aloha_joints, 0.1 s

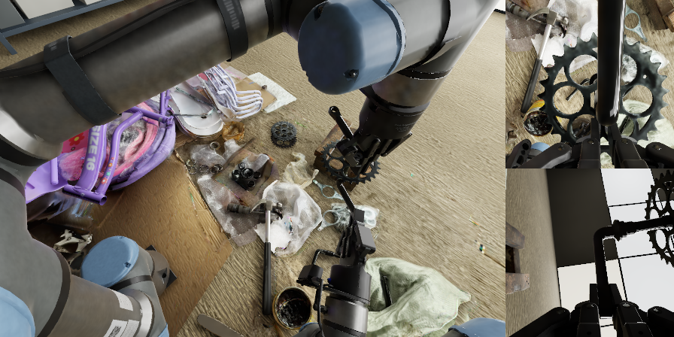R joints -23 -119 -146 94 52 -92, 445 -28 295, 88 46 13, -7 -15 99, 13. L joints -105 -93 -77 -98 87 -80, 464 27 410, 2 -6 -100, 90 -44 4, 10. Camera 135 -7 779, 40 39 -83, 71 -71 1
[-1.833, -1.626, -1.339, -1.712, 1.525, -1.394, 0.11, -0.405, -2.074, -2.542, 1.648, 0.899, -1.601, 0.14]

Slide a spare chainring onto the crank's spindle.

[-1.835, -1.621, -1.420, -1.636, 1.525, -1.396, 0.00, -0.405, -2.074, -2.542, 1.648, 0.899, -1.601, 0.00]
